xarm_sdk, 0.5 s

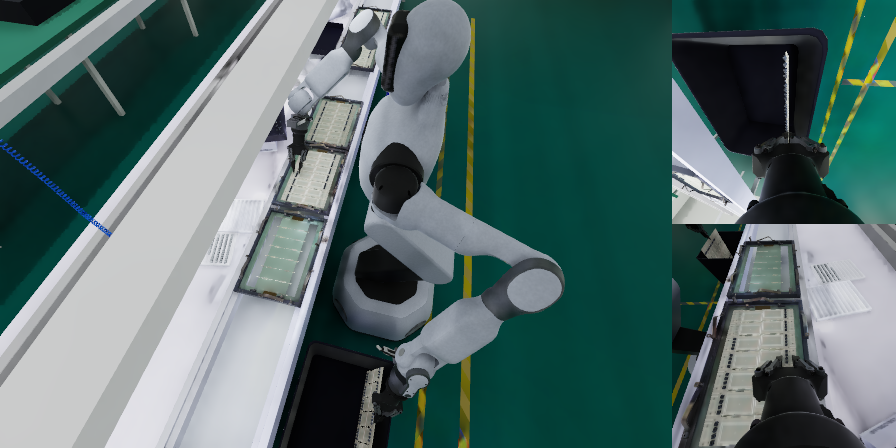R 416 -164 14, 0 50 -87, 100 0 0, 23. L -91 668 -67, 17 50 -85, -98 -1 -21, 2. Camera 22 701 1052, 13 -52 -84, -97 -24 0
right.set_servo_cartesian([416.0, -164.0, 14.2, 180.0, -30.0, 89.9])
right.set_gripper_position(220)
left.set_servo_cartesian([-90.6, 668.2, -66.6, -166.3, 29.0, -82.6])
left.set_gripper_position(15)

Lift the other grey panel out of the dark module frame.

right.set_servo_cartesian([416.1, -163.2, 12.8, 180.0, -30.0, 90.0])
right.set_gripper_position(219)
left.set_servo_cartesian([-99.9, 671.5, -83.3, -168.5, 29.4, -83.5])
left.set_gripper_position(0)
